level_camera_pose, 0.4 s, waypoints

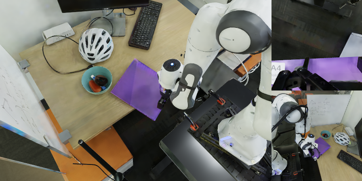R 173 993 441, 7 100 -4, -53 0 -85, 88. Camera 987, 1 89 46, 100 -1 0
R543748360507600496447500415088

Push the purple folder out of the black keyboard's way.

R543746360506600496446500416088
